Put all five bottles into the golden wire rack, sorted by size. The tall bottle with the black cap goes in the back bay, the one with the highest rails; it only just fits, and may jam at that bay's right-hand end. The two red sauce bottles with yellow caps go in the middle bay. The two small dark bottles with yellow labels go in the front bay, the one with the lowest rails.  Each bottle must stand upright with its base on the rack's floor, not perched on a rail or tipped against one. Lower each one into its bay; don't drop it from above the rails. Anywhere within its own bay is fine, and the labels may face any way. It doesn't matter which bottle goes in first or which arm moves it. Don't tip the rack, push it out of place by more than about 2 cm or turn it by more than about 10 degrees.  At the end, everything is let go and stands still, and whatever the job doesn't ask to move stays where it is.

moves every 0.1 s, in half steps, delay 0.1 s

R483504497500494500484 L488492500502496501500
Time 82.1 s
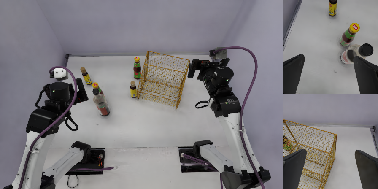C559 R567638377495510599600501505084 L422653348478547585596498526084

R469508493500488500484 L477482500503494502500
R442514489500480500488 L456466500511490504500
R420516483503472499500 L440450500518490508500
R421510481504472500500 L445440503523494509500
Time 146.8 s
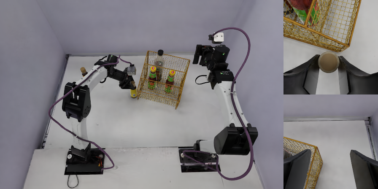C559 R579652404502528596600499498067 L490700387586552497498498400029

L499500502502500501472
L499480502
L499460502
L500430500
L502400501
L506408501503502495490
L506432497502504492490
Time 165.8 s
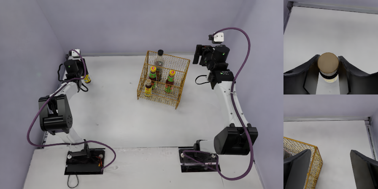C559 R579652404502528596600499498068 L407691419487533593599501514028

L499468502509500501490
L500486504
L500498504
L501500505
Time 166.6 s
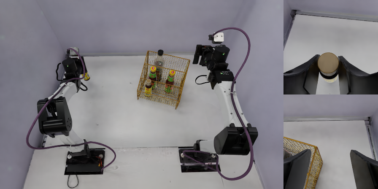C559 R579652404502528596600499498068 L407686419487529595599501514028

L499508502
L500510500
L500510500
L500510500
L511498497
L521484492498504499490
L554460479498508499490
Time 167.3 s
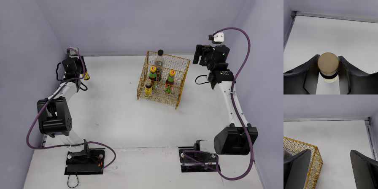C559 R579652404502528596600499498068 L407685420486528595599501514028

L583438465498512499490
L609414448498516499490
L620392441500518500490
L618392437500518500490
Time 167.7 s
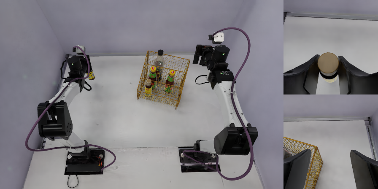C559 R579652404502528596600499498068 L423677416495528596600501505028

L613406434497516501490
L610428430493514500490
L610442427488514500490
L596454436487512502490
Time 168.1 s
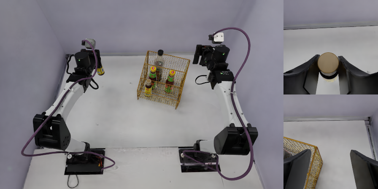C559 R579652404502528596600499498068 L443660409506525597600501493028

L578458442490510501490
L564464447492506502490
L540476456492502502490
L543476458494504503490
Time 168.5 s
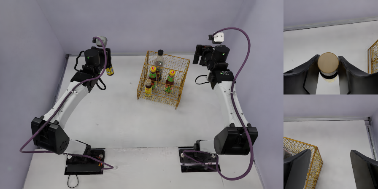C559 R579652404502528596600499498068 L456654404513526596599501486028

L549470459495506501490
L562466457496508502490
L553472464496506502490
L555480470494506503490
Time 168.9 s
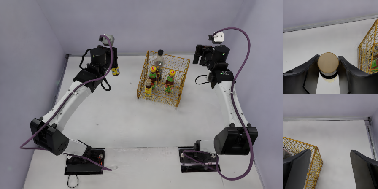C559 R579652404502528596600499498068 L468646399519525595598501480028

L555492474491504504490
L568496475490506506490
L557506478490506506490
L557506478490506506490
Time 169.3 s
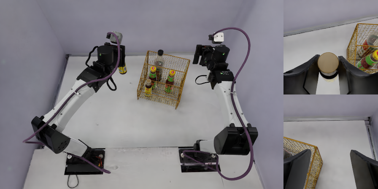C559 R579652404502528596600499498068 L479641395525524594597500474028

L556502480490504508490
L569494478491506507490
L562498478491506507490
L560504477491506507490
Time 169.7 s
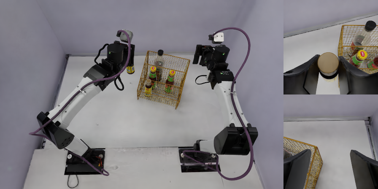C559 R579652404502528596600499498068 L491637393530524592595500469028

L556508480490504508490
L568504479490506508490
L559508479491506507490
L562514478491506507490
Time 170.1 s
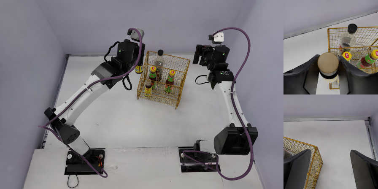C559 R579652404502528596600499498068 L502633391534524591593500465028

L561520480492504509490
L573516478492504509490
L561518480493504508490
L561530480492504509490
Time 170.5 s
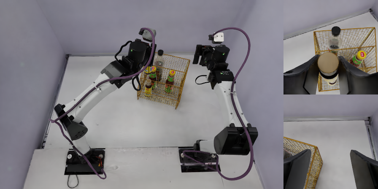C559 R579652404502528596600499498068 L514632388539524589592500460028

L558538481492504509490
L560538484495502509490
L568554479495504509490
L565570480495504509490
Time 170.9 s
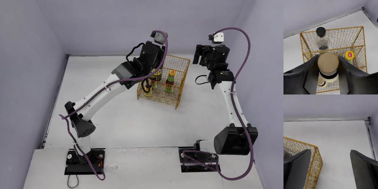C559 R579652404502528596600499498068 L524636385541526587590501457028

L548560486496502507490
L537572492
L530592497497496505490
L527606497497496505490
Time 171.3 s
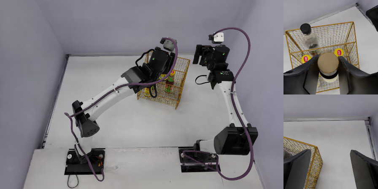C559 R579652404502528596600499498068 L531642384543527586589501455028

L519608495497496505490
L513596494
L505566496501494498490
L496548495502494497490
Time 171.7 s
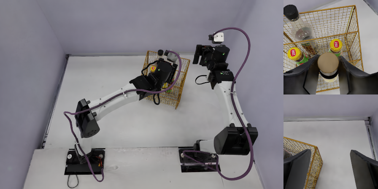C559 R579652404502528596600499498068 L535661383542531585589504455028

L493532496505494496490
L491536495504496498490
L489544491
L486552492
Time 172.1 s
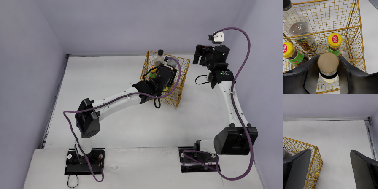C559 R579652404502528596600499498068 L536668383542530586590503456028

L486562492
L484570491
L484562491
L488548493
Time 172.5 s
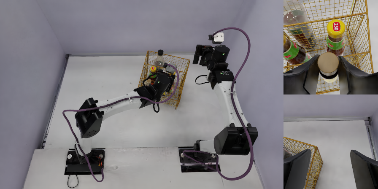C559 R579652404502528596600499498068 L535679383541531586590504456028

L490538494504496498490
L490530494
L488534493
L488536493
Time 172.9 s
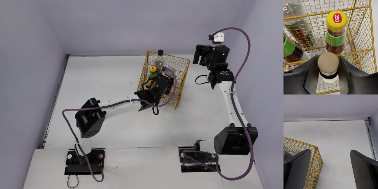C559 R579652404502528596600499498068 L536682383542528586590502456028

L487540495
L487540495
L487544495
L487548495497496505490
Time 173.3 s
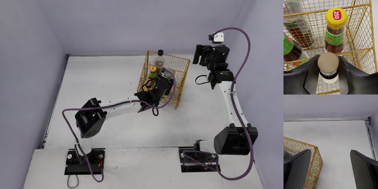C559 R579652404502528596600499498068 L536683382543527586590501455028

L487546495497496505490
L487544495497496505490
L486540496498496508490
L486536496498496508490
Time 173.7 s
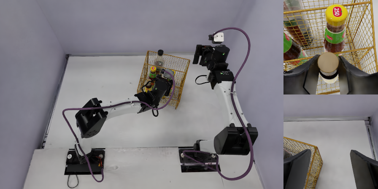C559 R579652404502528596600499498068 L536685382543527586590500456028

L486536496498496508490
L486536496498496508490
L486532496498496508490
L490524497498498508490
